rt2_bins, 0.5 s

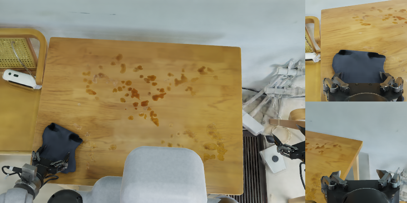R 296 -442 181, 75 32 -58, 38 -92 -1, 88. L 219 346 23, 71 -18 -68, -26 -97 -1, 88. Camera -22 -18 1414, 30 2 -95, 5 -100 0

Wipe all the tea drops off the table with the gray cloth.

0 128 128 128 128 128 128 0 128 128 122 128 128 128 0
